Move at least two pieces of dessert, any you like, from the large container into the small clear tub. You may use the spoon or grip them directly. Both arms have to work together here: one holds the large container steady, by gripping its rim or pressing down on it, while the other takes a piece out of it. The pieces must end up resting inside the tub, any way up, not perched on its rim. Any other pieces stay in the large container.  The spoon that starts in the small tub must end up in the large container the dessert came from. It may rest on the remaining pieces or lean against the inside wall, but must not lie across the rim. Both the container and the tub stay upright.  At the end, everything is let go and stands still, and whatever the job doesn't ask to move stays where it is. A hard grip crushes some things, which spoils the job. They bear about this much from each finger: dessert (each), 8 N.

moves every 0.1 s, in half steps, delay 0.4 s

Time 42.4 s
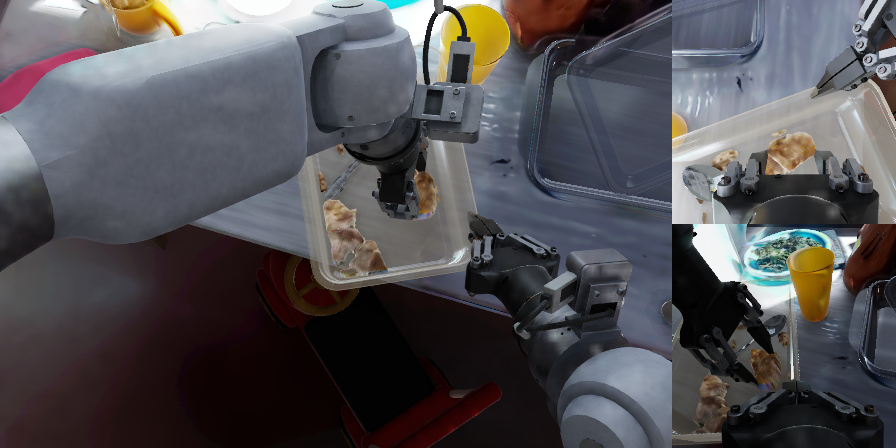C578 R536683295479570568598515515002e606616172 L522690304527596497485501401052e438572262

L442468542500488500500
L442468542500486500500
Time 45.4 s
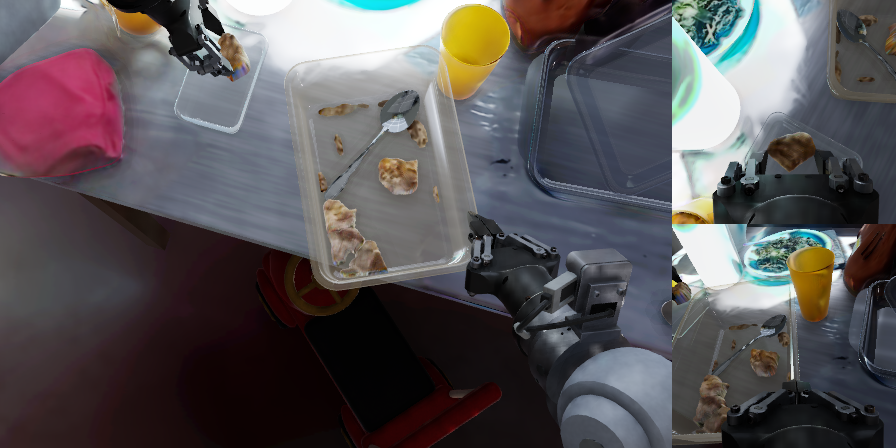C578 R536683295479570568598515515002e606616172 L468686343526596507526500403052e419574263

L500518500
L499530498
L500534500
L500530500
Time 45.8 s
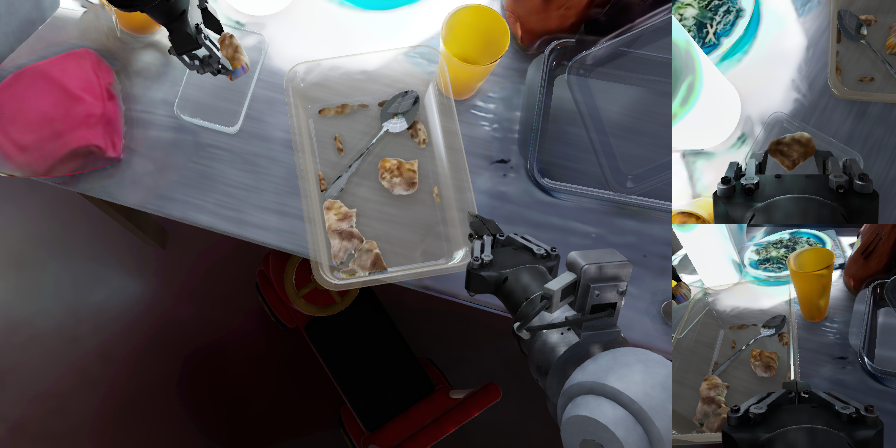C578 R536683295479570568598515515002e606616172 L468687344526596507526500403052e419574263

L503516501
L503512501
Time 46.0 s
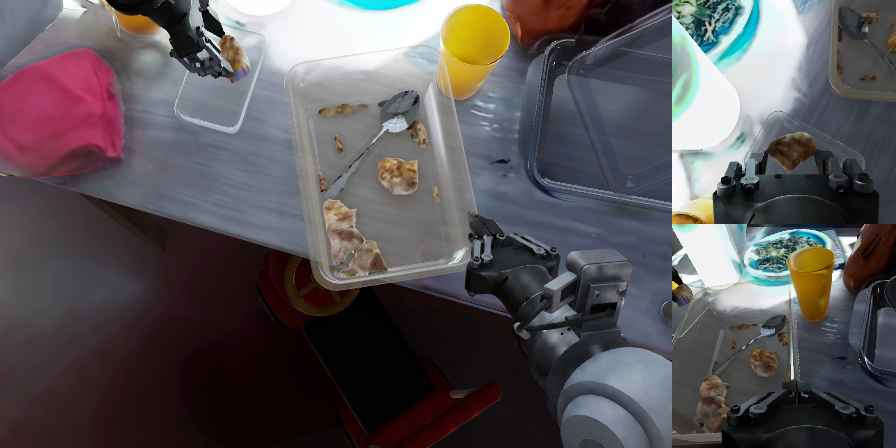C578 R536683295479570568598515515002e606616172 L468689343526596507526500403052e420575263

L503512503
L502516499
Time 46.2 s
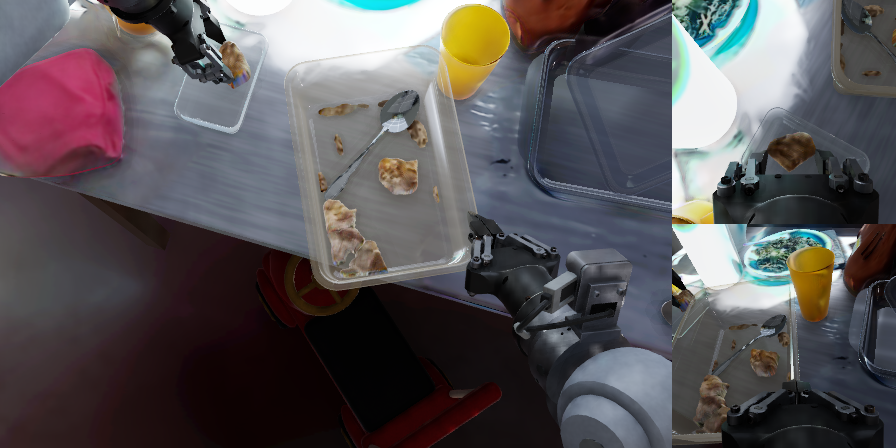C578 R536683295479570568598515515002e606616172 L467692343526596507526500403052e420577263

L503516501
L503514501
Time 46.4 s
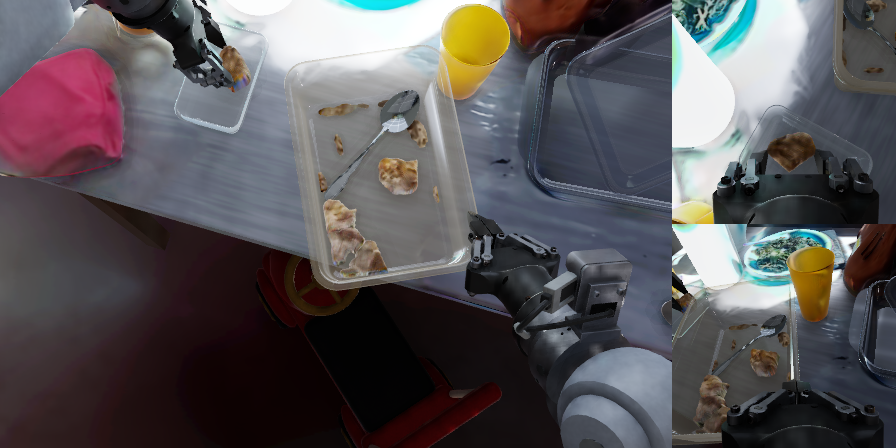C578 R536683295479570568598515515002e606616172 L467694343526596507526500403052e420579264

L503514501
L503508501
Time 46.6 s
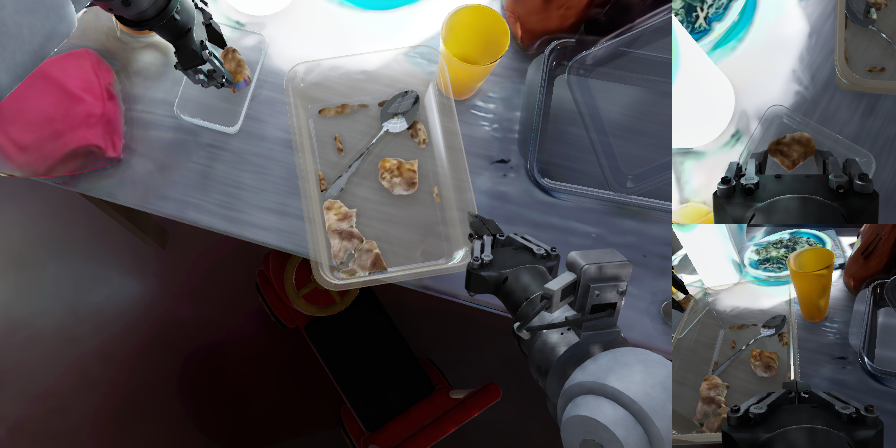C578 R536683295479570568598515515002e606616172 L467695343526596507526500403052e421580264

L503504501500498500506
L503500501502498499506
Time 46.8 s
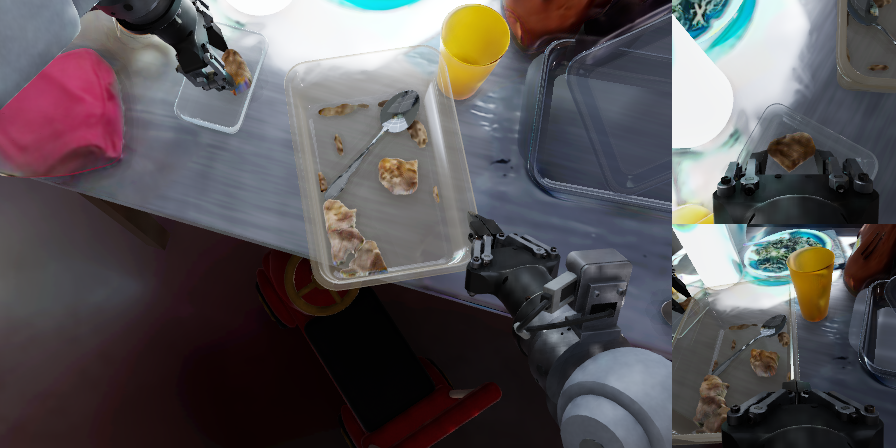C578 R536683295479570568598515515002e606616172 L467697343526596507526500403052e421581264

hold
hold
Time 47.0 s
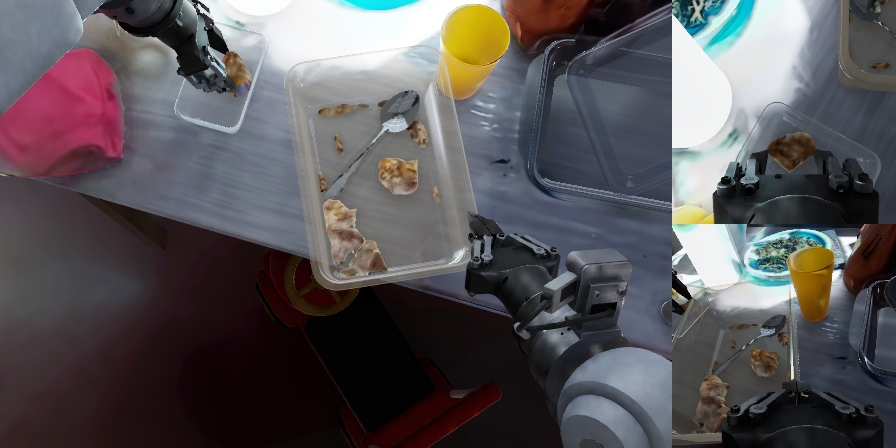C578 R536683295479570568598515515002e606616172 L467698343526596507526500403052e421582264

hold
hold
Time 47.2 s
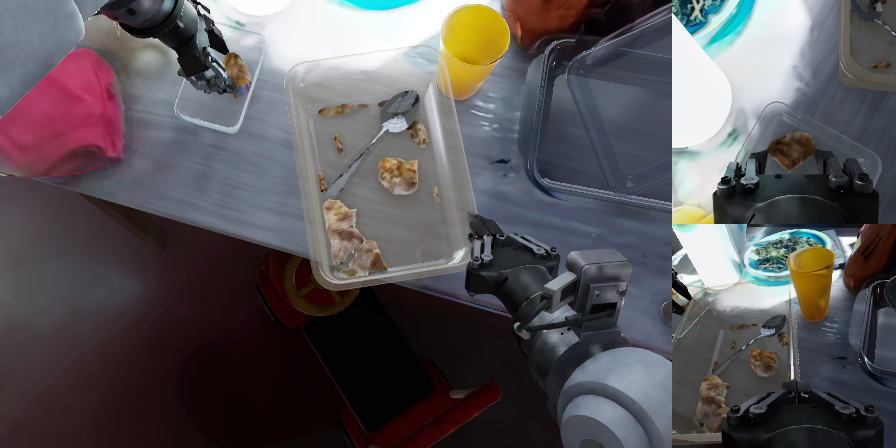C578 R536683295479570568598515515002e606616172 L467699344526596508526501403054e421582264

hold
hold
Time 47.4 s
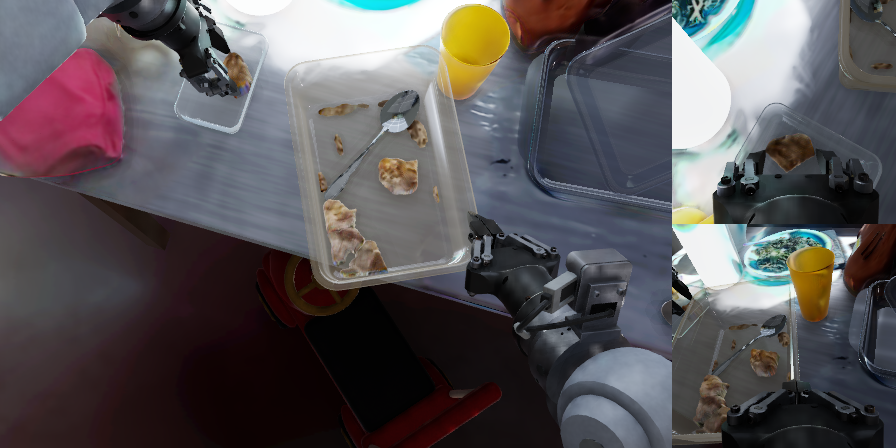C578 R536683295479570568598515515002e606616172 L468699343526596508526501403057e421582264

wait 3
L500492500
L500484500
L502462499
L503448497
L511430494500502500500
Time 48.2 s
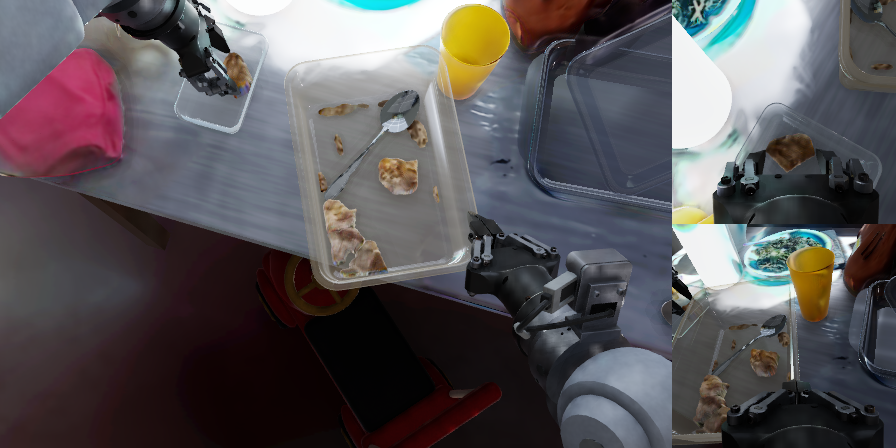C578 R536683295479570568598515515002e606616172 L468698343526596508526501404057e421581264

L517422488498504501500
L536428475500508500495
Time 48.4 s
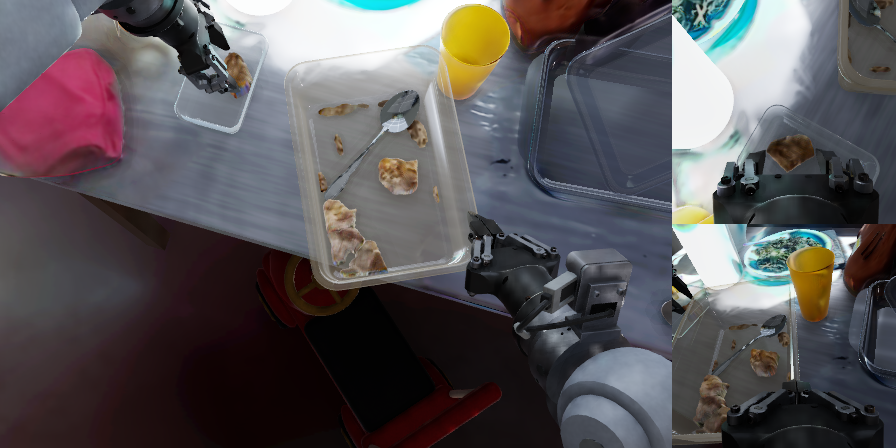C578 R536683295479570568598515515002e606616172 L468696343526596508527501404057e420579264

L552440466501510502495
L565466453499512503495
